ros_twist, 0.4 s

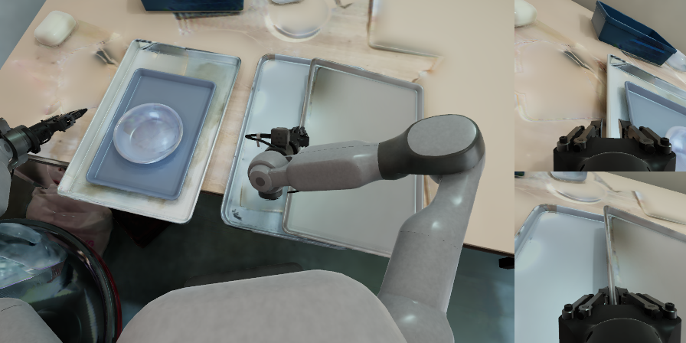R 592 -240 68, 69 -43 -59, -33 -90 27, 12. L 742 426 69, 73 -53 -44, -31 -82 47, 26. Camera 101 -40 926, 39 -5 -92, -13 -99 0

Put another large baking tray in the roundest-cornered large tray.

right_twist: {linear: {x: 0.074, y: 0.140, z: -0.004}, angular: {x: 0.00, y: -0.01, z: 0.00}}
right_gripper: {position: 0.000}
left_twist: {linear: {x: 0.000, y: 0.000, z: 0.000}, angular: {x: 0.00, y: 0.00, z: 0.00}}
left_gripper: {position: 0.025}
